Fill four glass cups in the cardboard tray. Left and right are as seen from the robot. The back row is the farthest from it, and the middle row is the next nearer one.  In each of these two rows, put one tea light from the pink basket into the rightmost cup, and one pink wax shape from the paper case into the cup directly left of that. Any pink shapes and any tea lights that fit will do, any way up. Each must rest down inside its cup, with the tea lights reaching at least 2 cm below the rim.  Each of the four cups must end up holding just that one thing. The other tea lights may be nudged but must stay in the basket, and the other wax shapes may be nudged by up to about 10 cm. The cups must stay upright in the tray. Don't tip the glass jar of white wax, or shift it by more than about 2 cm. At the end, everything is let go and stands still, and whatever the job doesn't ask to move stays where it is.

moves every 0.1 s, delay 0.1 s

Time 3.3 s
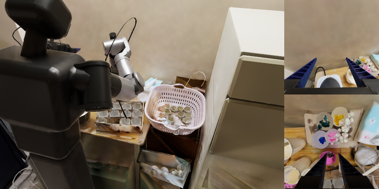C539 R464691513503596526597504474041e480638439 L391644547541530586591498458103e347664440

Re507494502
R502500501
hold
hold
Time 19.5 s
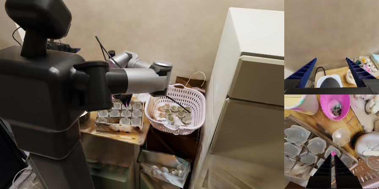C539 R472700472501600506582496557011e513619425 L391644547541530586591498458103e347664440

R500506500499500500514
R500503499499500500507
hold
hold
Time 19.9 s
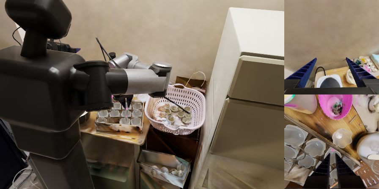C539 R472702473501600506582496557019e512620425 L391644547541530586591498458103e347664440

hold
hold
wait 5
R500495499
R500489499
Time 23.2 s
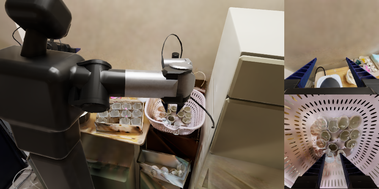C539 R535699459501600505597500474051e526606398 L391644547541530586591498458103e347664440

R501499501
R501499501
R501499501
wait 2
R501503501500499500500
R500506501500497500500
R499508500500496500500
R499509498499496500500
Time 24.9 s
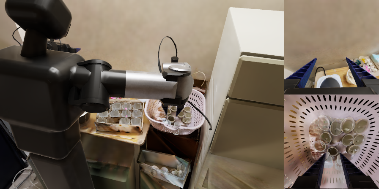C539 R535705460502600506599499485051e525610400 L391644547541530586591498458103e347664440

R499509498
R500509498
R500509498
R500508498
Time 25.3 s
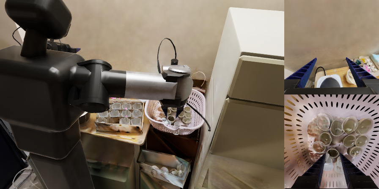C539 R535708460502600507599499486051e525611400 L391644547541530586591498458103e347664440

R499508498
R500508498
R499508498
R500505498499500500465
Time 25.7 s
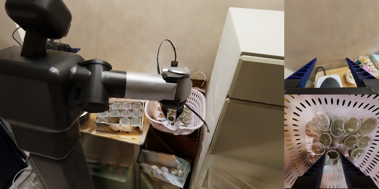C539 R535711460502600506599499486051e525613400 L391644547541530586591498458103e347664440

R500503498499500500465
R500501498499500500478
R499501499500500500485
R499501499500500500485
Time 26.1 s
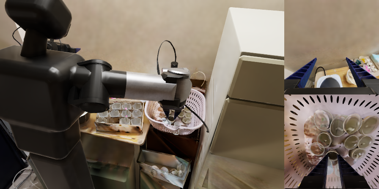C539 R535712460502600506599499486031e524613401 L391644547541530586591498458103e347664440

R500501499500500500485
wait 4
R500496499
R499490499
R497476501
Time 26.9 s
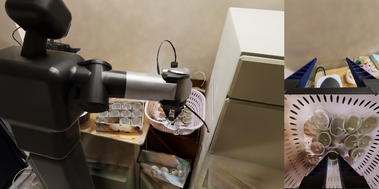C539 R535711459502600506599499486031e525612400 L391644547541530586591498458103e347664440

R496464505
R496450508
R495443506
R486442506
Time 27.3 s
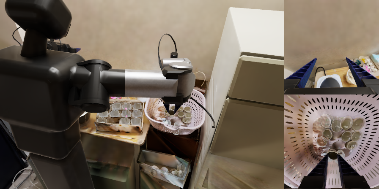C539 R534696458502600505599499485031e526604398 L391644547541530586591498458103e347664440

R476446505
R460461504501512501490
R449473502501525500490
R441487500501524500490
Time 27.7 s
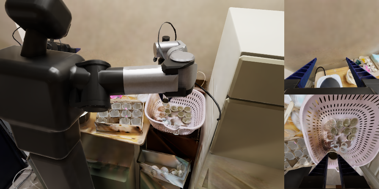C539 R522678459502600505595499470031e527596396 L391644547541530586591498458103e347664440

R439494500501522500490e498513512
R442500499500522500490e497519516
R447502499501523500490
R460513500501514500490
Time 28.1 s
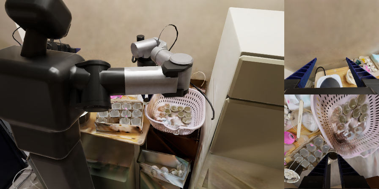C539 R498677457504600503577499436031e526600401 L391644547541530586591498458103e347664440

R469524500501505500490
R482527499
R491525498
R498517500
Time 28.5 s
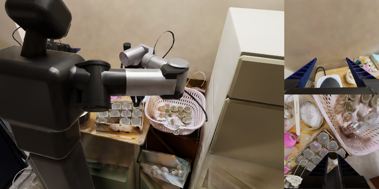C539 R488686457505600504570499429031e524607406 L391644547541530586591498458103e347664440

R499511500
R499504502
hold
hold
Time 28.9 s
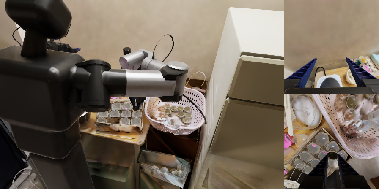C539 R488690457505600503570499429031e524610406 L391644547541530586591498458103e347664440

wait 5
R501503501
R501506500
R500505499
R499506498
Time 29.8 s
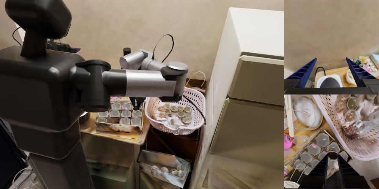C539 R488691458505600504570500429031e524610406 L391644547541530586591498458103e347664440

R499508499
R499508498
R500508498
R500508498
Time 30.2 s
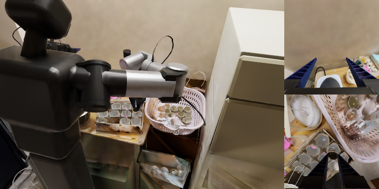C539 R488693458505600504570500429031e524612406 L391644547541530586591498458103e347664440

R500508497
R499508498
R499508498
R500506498
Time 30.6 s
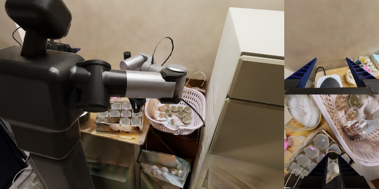C539 R488696458505600504570500429031e523613406 L391644547541530586591498458103e347664440

R500503498499500501521
R500501499499500501521
R499501499500500500515
hold
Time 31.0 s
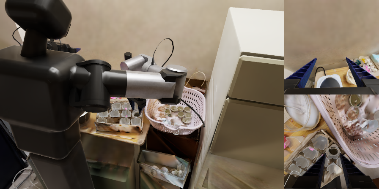C539 R488697457505600504570499429050e523613406 L391644547541530586591498458103e347664440

R499501498
R499501498
hold
hold
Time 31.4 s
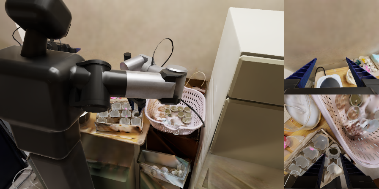C539 R488697457505600504570500429051e523613406 L391644547541530586591498458103e347664440

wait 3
R501494500
R500489500
R499473501
R499461501
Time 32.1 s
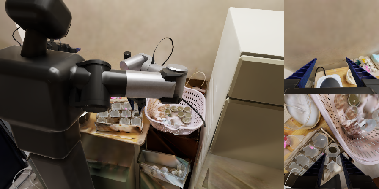C539 R488694456505600503570499429051e524611405 L391644547541530586591498458103e347664440

R513457509502497500500
R525458513502494499500
R543473521503491498500
R553487526504487498500
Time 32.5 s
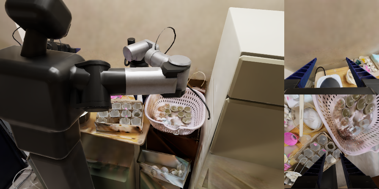C539 R495678459505600505576499435051e525603404 L391644547541530586591498458103e347664440

R559496525504488498500
R559498525504488498500
R554510522503489498500
R548521520503491499500
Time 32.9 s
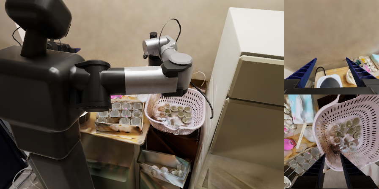C539 R518677469507599511588499452051e526601402 L391644547541530586591498458103e347664440

R531536509501496500500
R519544503
R508540499
R505532498
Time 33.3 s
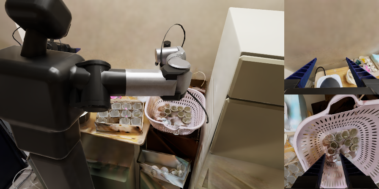C539 R530691474507599514590500457051e525607404 L391644547541530586591498458103e347664440

R502521499e497516500
R501514499e497513500
R500505502
hold
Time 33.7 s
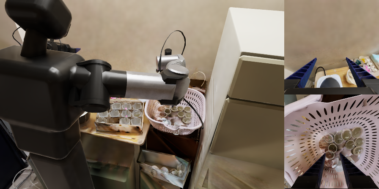C539 R531699473507599513590499457051e524613404 L391644547541530586591498458103e347664440

R500499502
R500499502
R500499502
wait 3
R500505500500502500505
R500511500500504500505
R500518499500506500500
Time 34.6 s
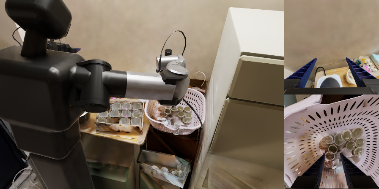C539 R531700474507599514590500455054e523614405 L391644547541530586591498458103e347664440

R500523498500506500500
R500522497499503500500
R500519496
R500514498
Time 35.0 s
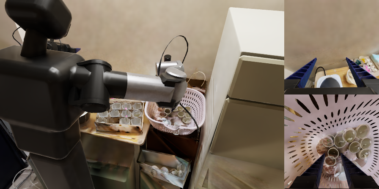C539 R531708474508599514587500450055e522618406 L391644547541530586591498458103e347664440

R500512497
R501507498500500500460
R501504498500501500460
R500501498499501500474
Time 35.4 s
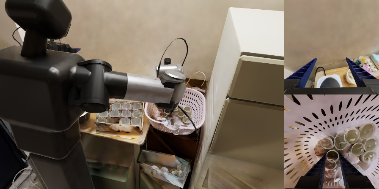C539 R531712474508599514587500450040e521620406 L391644547541530586591498458103e347664440

R500501498499500500478
R500501498499500500478
R500501499500500500478
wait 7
R499495499
R499489499
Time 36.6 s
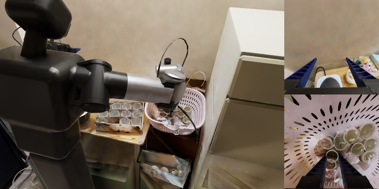C539 R531712473508599513586500450039e521619406 L391644547541530586591498458103e347664440

R499473502
R498459505
R496445508
R494437506
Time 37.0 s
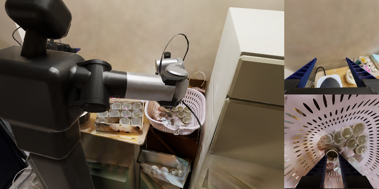C539 R530701472508599512586499449039e523614405 L391644547541530586591498458103e347664440

R482439507
R470446506
R453464503
R443478502e497503510
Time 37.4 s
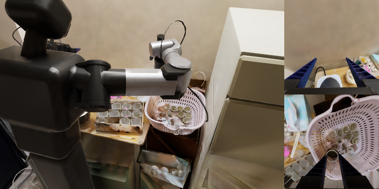C539 R521679472508599512586500448039e525605404 L391644547541530586591498458103e347664440

R437491500e494510516
R437496501
R449509500
R460520501
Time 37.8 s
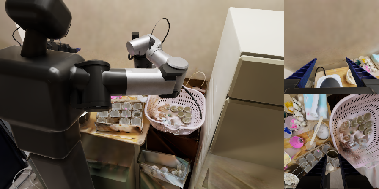C539 R497677472508599513586500449039e523608410 L391644547541530586591498458103e347664440

R477526500
R489527500
R497520500e498503502
R499512501e500499502
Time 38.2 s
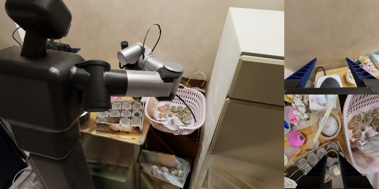C539 R488688471508599513587500450039e520615413 L391644547541530586591498458103e347664440

R502503503
R501499503
R500498503
R500498502
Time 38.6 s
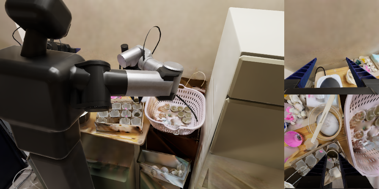C539 R488690471508599513586500450039e520614413 L391644547541530586591498458103e347664440

R500498502
R500498503
R501498502
R500498502
R500499502
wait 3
R500503500
R500506500
R500506498
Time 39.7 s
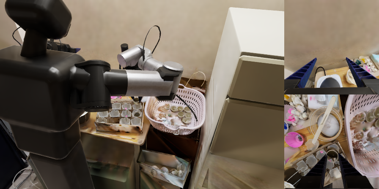C539 R488690472508599514586500450039e520614413 L391644547541530586591498458103e347664440

R500507497
R500508498
R500508498
R500508498
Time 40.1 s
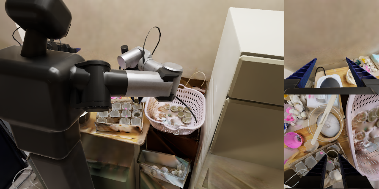C539 R488692472508599514586500450038e520616413 L391644547541530586591498458103e347664440

R500509498
R500509497
R501509497
R501509497
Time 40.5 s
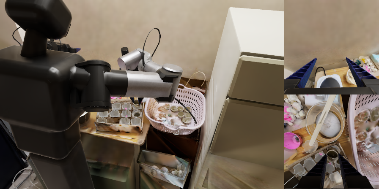C539 R488694472508599514586500450038e520617413 L391644547541530586591498458103e347664440

R500506497499500500514
R500503498499500500509
R500502498499500500506
R500502498
